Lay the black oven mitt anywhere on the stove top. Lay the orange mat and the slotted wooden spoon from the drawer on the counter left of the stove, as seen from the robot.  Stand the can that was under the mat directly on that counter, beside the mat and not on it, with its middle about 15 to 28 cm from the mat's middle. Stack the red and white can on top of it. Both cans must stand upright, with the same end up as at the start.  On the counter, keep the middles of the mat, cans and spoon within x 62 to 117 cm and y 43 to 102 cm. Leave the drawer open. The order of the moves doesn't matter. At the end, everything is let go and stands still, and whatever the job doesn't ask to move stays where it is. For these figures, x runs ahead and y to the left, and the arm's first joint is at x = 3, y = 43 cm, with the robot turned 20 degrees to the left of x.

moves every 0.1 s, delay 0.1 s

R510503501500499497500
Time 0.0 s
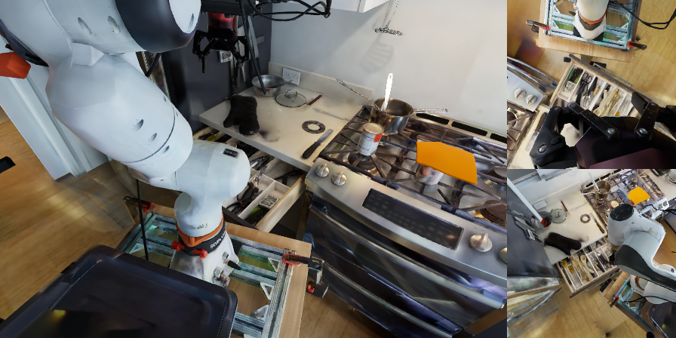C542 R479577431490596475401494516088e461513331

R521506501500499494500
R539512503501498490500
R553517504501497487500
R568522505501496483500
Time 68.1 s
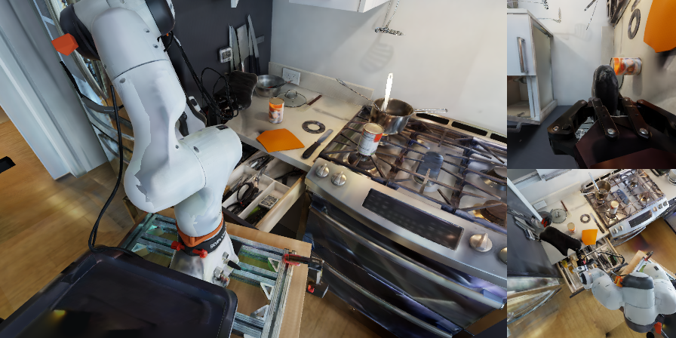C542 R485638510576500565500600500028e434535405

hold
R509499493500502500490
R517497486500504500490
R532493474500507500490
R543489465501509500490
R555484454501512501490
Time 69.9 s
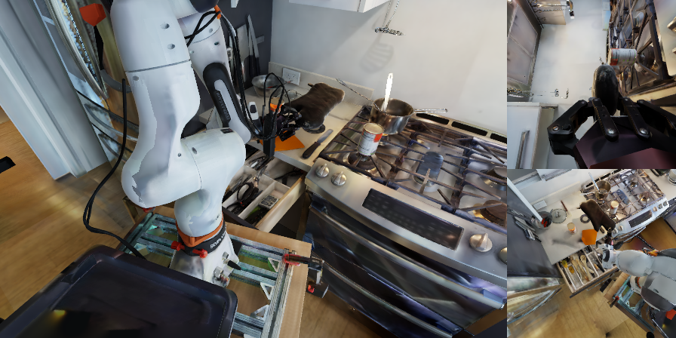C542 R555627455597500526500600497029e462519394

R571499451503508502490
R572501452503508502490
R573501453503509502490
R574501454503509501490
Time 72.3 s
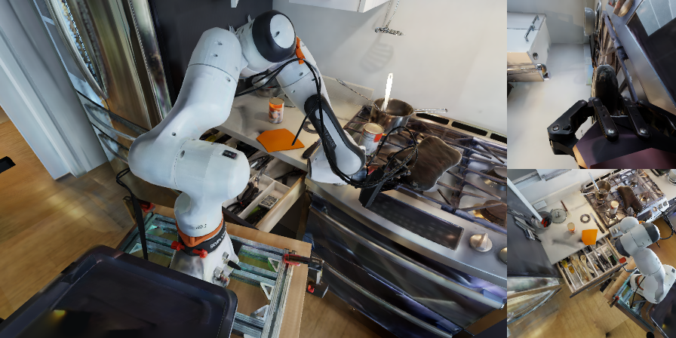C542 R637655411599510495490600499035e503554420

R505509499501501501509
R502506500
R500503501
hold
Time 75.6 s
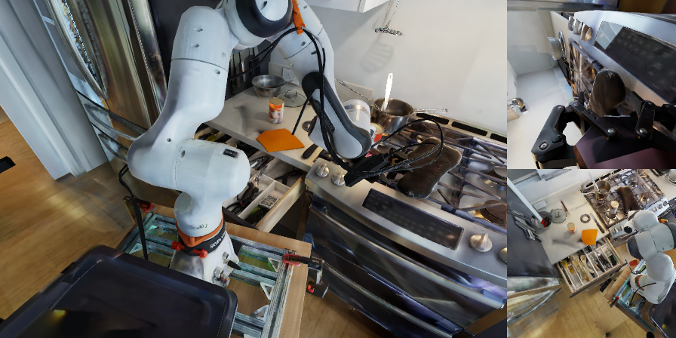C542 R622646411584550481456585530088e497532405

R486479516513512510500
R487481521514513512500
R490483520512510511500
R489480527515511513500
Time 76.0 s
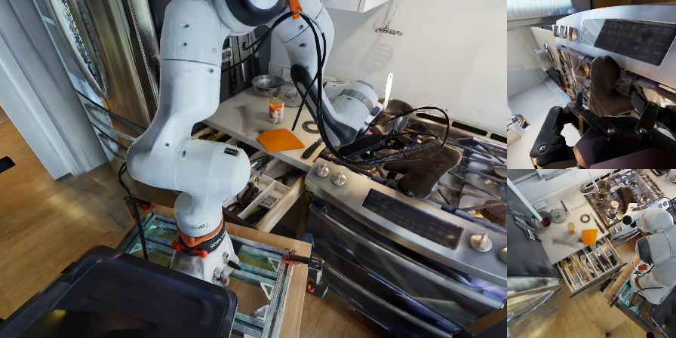C542 R618639419575563480452573549088e494525397

R489483523513509512500
R490483531515509515500
R492487524512508513500
R493485533515508516500
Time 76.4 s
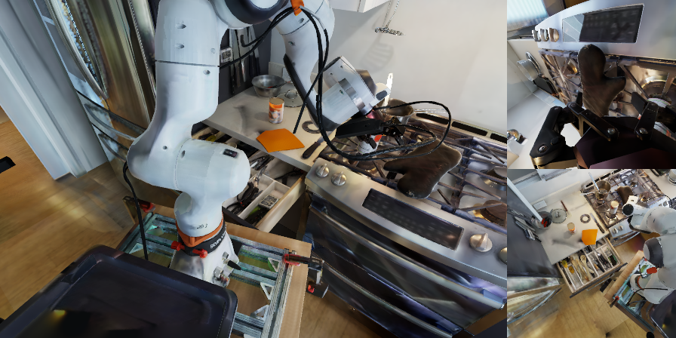C542 R615634430563576487447555565088e493521390

R496488527511507513500
R498489540514505516500
R500495532510504513500
R500497547514503518500
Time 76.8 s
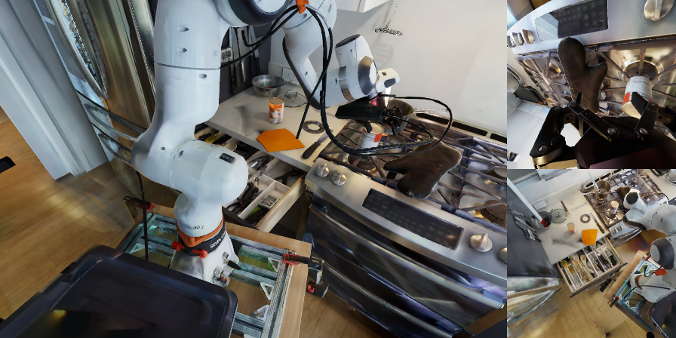C542 R613628442551586499444534575088e495520386

R501501552515502519500
R502502559517501521500
R505507552513500518500
R507512543510500515500
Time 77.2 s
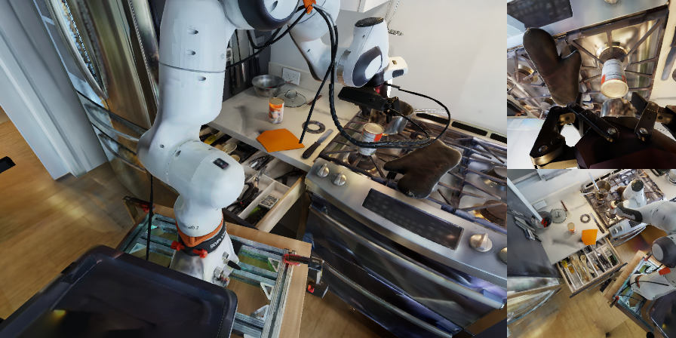C542 R611624455537592514441512580088e497520385

R508517527505500511500
R507519516501500508500
R506519508499501506500
R504517505498501505500
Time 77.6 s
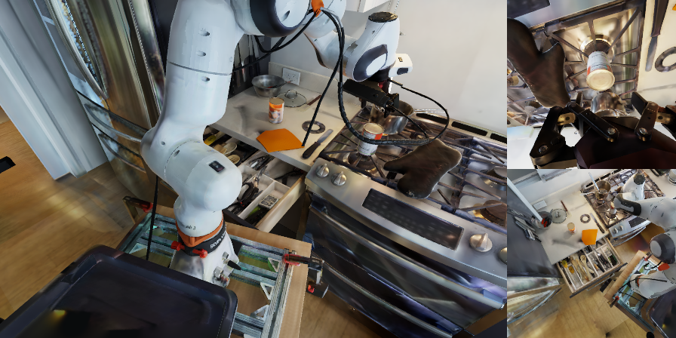C542 R612624463530593522439501579088e501523387

R503516503498501504500
R502516503498501504500
R503514502499501503500
R503510502
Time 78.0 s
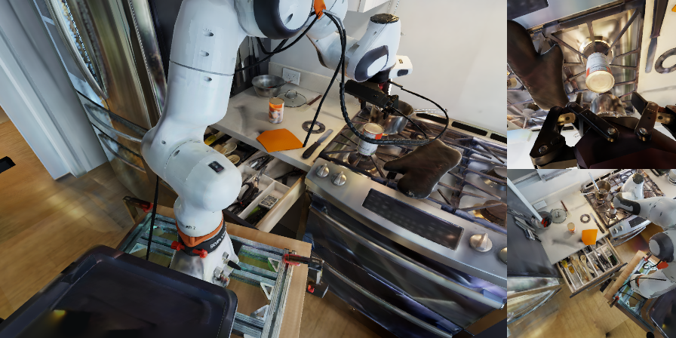C542 R612626464527594521439500580088e503524388

R503505501
hold
R499498500
R498497500
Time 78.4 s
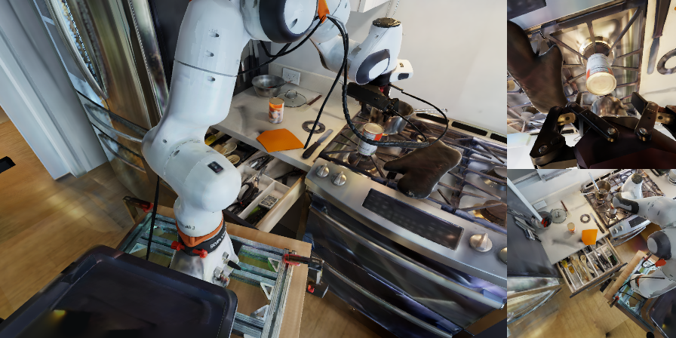C542 R614628464527594520440500580088e505526389

R498498499
R497498499
R497499499
R497499499
R498499499
R498499498
R498499498
R500508500
R503517501
R508533503
R514547506
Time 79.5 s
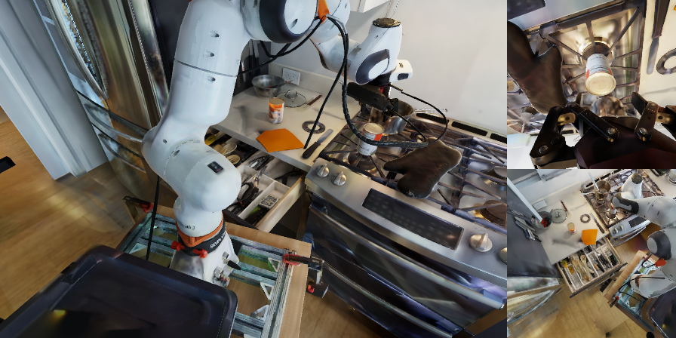C542 R613630464526595520440499580088e506527390

R519554509
R523556512
R524547513
R524539514
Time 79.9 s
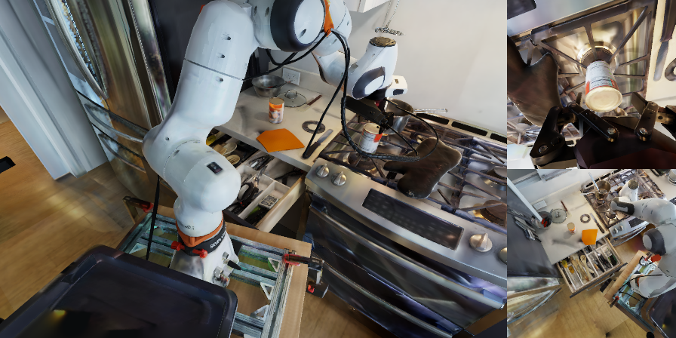C542 R614643465525595519441499581088e510531394

R520524511501498497500
R517513509501498497500
R514506508501498497500
R512503507501498497500
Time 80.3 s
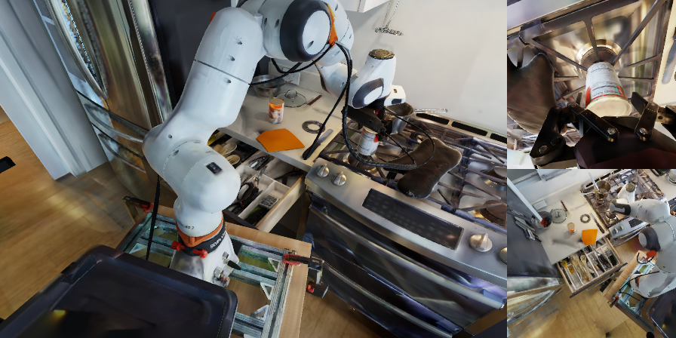C542 R617650467525595519442499581088e513536397

R510503506501498498500
R509505505
R508505504
R507505503
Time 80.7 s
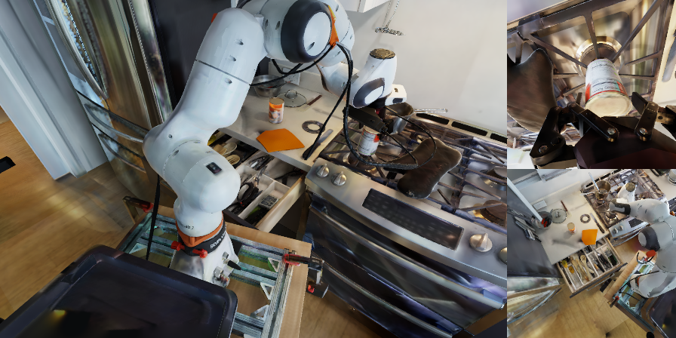C542 R619650468526595520441499581088e514537397

R504503502500499499460
R502501501500500499460
R500499500500500500460
R499498499500500500460
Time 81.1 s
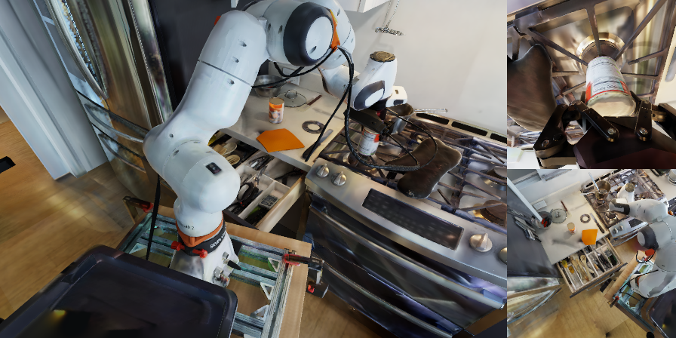C542 R620651468527594520440500580075e515539398

R499498499500500500460
R499498499500500500460
R499498499
R499498499
R499498499
R499498499
R499489499
R499479499
R496462500
R493446501
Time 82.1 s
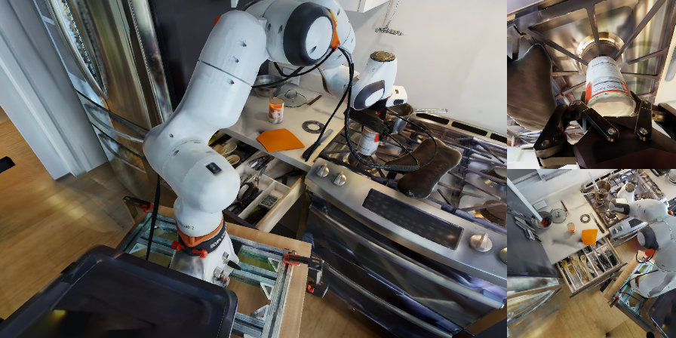C542 R620650469527594521440499580075e514537397

R486438502
R479435503
R478445501
R478456499497502500490
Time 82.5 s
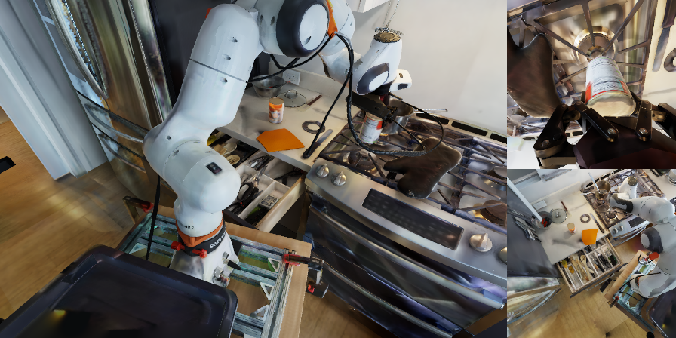C542 R619636471527594523439498579075e511533395

R483473494497502500490
R488485491497503501490
R491492490497503501490
R494494490497503500490
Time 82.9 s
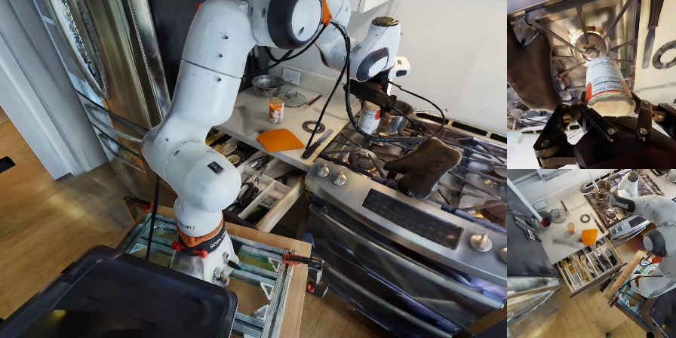C542 R615629473526594523438498579075e507529393

R494493491498503500490
R494492492498503500490
R494492494
R495493496
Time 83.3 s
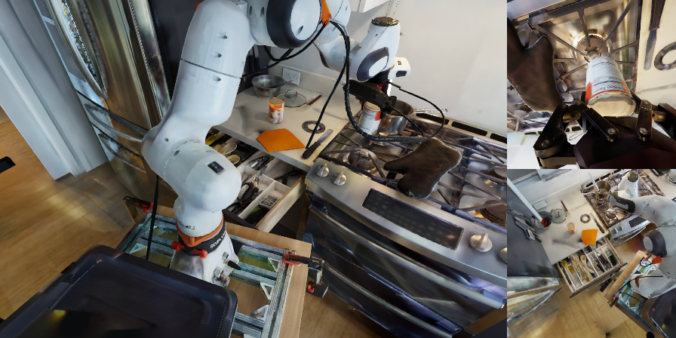C542 R615629471526594521440499580075e507529393

R496495497
R498498498
R500501499
R501502500
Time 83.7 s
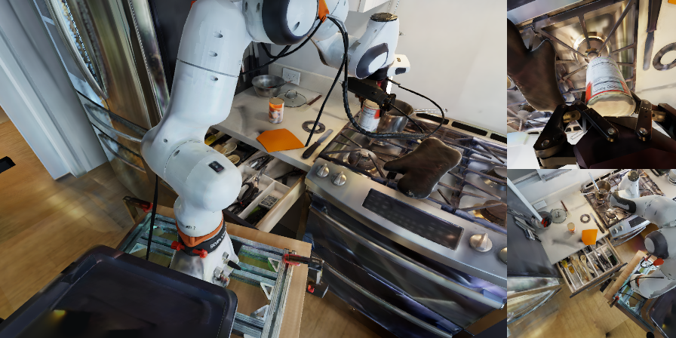C542 R613627470526594520440500580075e505527392

R502502501
R502501502
R502501502
R502501502
R502501502
R502501502
R502501502
R494500510500498500490
R486498518500496500490
R472496531500493500490
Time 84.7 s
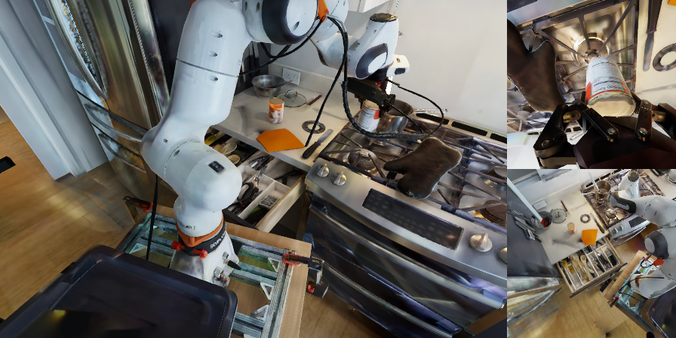C542 R612627471526594520440500580075e504527392

R460494541501491500490
R448492551501489500490
R440490556501488500490
R435490558501487500490
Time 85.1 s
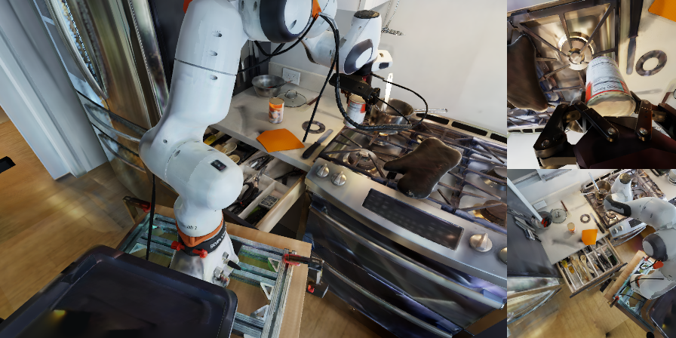C542 R599626486524594523431500572075e501527395

R433491558500487500490
R434493556500487500490
R436494556500487500490
R438495557500487500490
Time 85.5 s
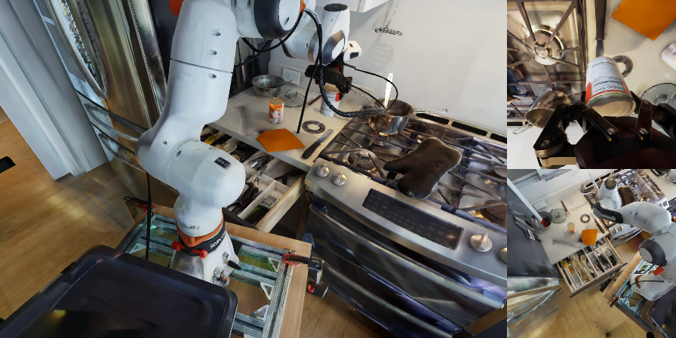C542 R580625503521594526422500563075e497527398

R439496558500487501490
R441500561500487501490
R442504563500487501490
R444508565500487500490
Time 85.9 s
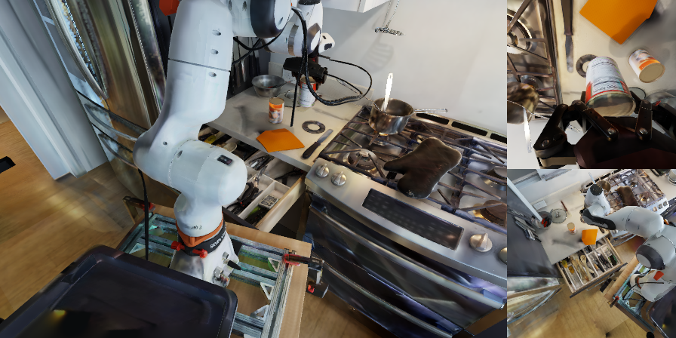C542 R559624520517594529414500550075e492528402

R444510566499487500490
R451510562499488500490
R456509557500489500490
R469508547500492501490
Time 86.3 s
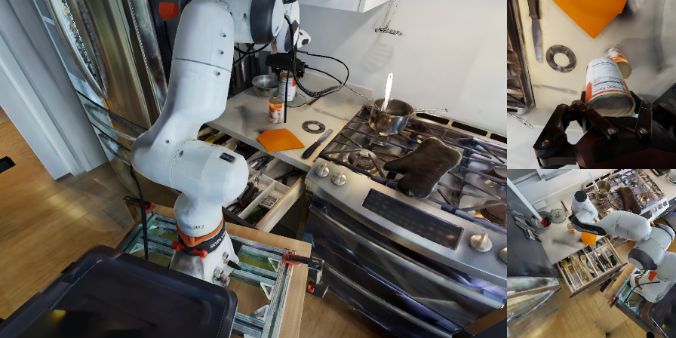C542 R537626539512594531407500536075e490534410

R478507538500494501490
R490504526500497501490
R498502517
R502501510
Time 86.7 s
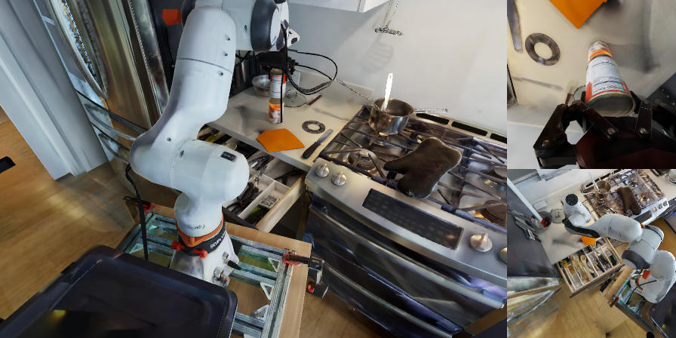C542 R531627546511594532405500532075e489538415

R502501507
R502501506
R501501505
R501501504
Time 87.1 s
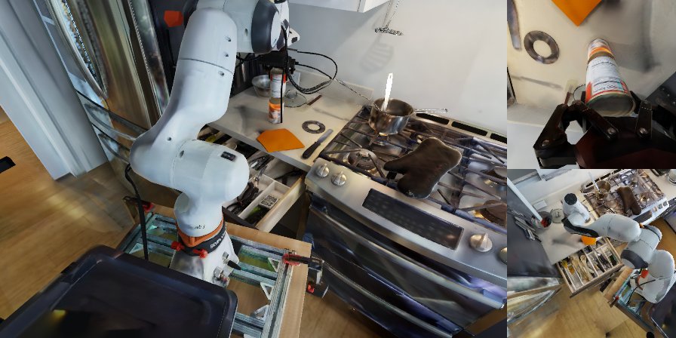C542 R532627548511594532405500532075e490540416

R500501502
hold
hold
hold
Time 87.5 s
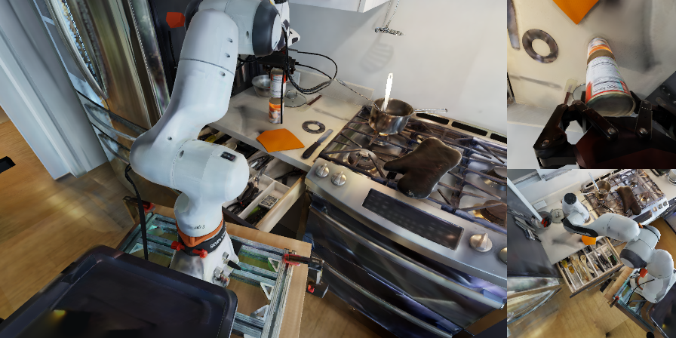C542 R532628549510594532405499532075e490541417

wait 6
R499507498
R499515498
R499520498
R499524499
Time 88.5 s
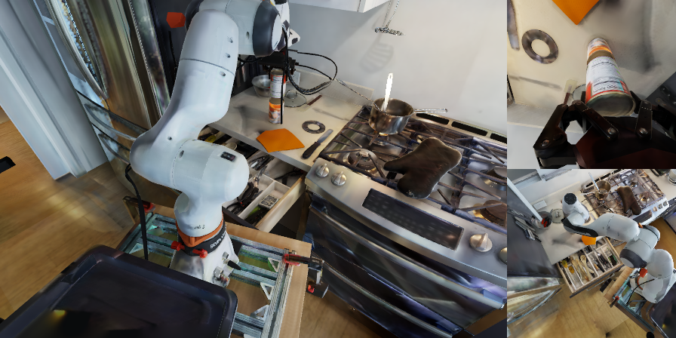C542 R532629548510595531405499532075e490541417

R499522500
R499518502
R499511502
R500506502
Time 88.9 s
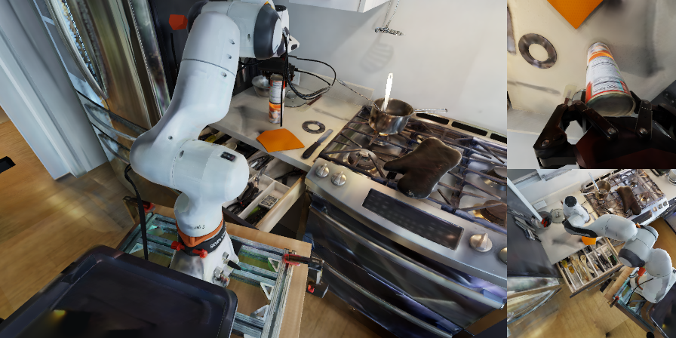C542 R532635548509595530405499531075e491543418

R500503502
R500502501
R500502501
R500502501
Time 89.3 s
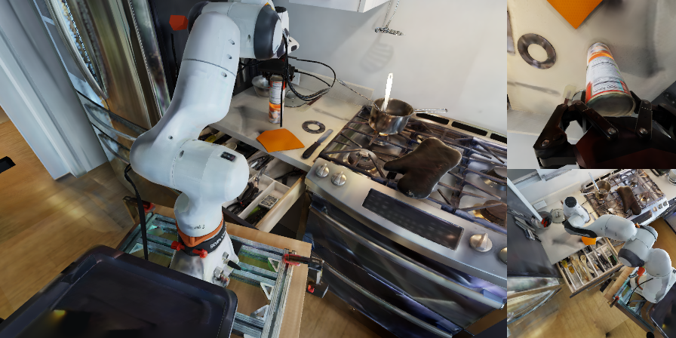C542 R532636548509595530405499531075e491544418

R500502500502500499514
R499502499501500499513
R499500499500500499513
R499501497499500500507
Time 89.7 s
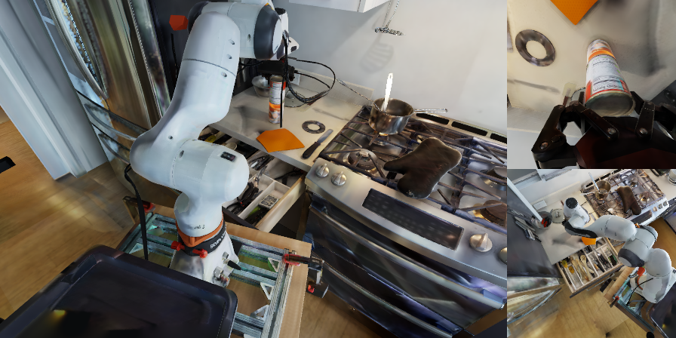C542 R532635549510594533405500531088e491544418

R498503496
R498505495
R498505495
R498503496
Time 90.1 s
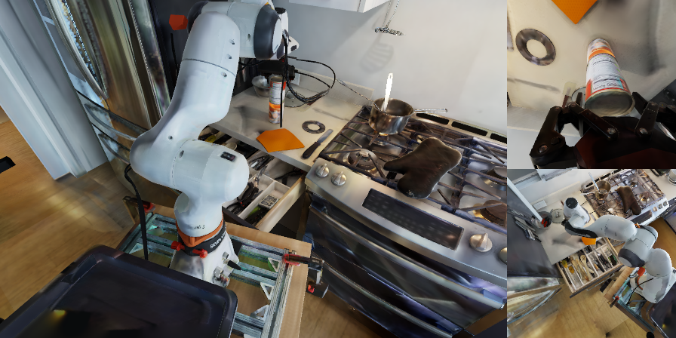C542 R532636549510594532405500531088e491543418

R499501498
hold
hold
hold
hold
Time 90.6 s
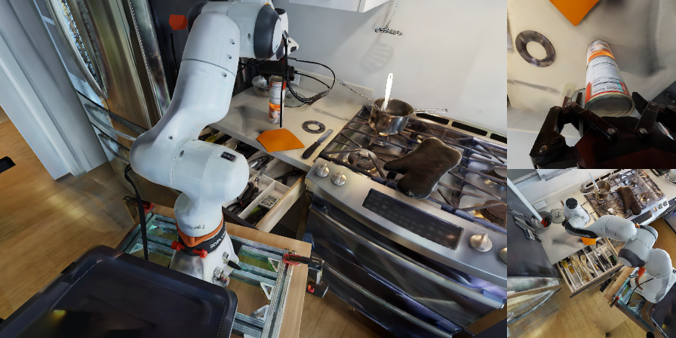C542 R531636549510594532405500531088e491543418

hold
hold
hold
hold
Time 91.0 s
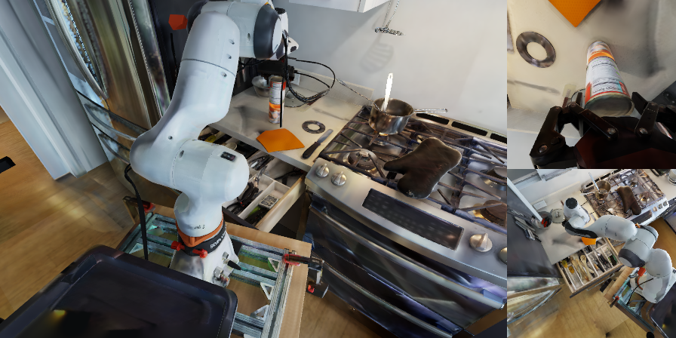C542 R531636548510594531405500531088e490543418

R499490497
R498481494
R493467485500501500500
R487458476499502501500
R470473460496508503500
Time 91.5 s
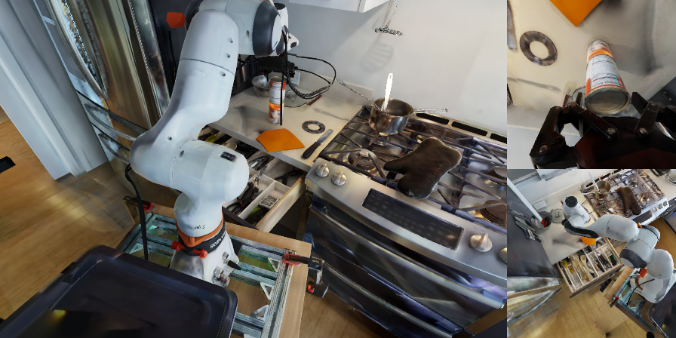C542 R531629547510594532405500531088e489539415

R454492447494513505500
R443514439492516505500
R439526436492517505500
R441533435492517505500
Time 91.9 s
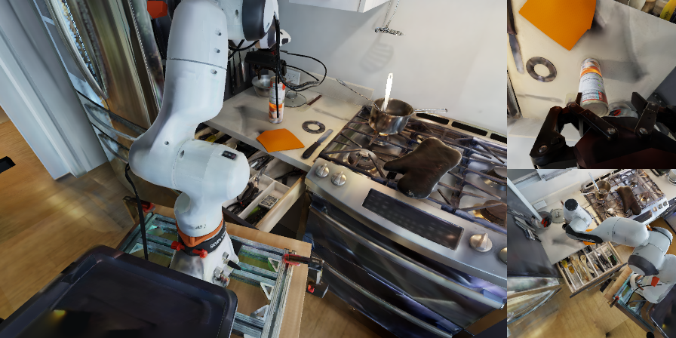C542 R515629533509597523410498544088e483529407

R445534436493516505500
R448536439494516504500
R450537442495515503500
R452541446496515503500
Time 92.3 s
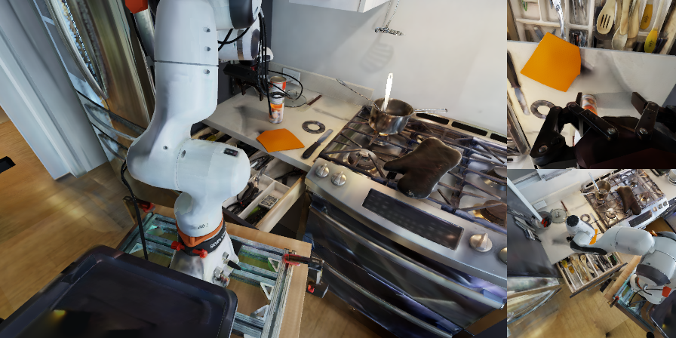C542 R498640514505599511418498558088e477524401

R452544449497514503500
R454547451498513503500
R455550453498512503500
R457551456498512503500
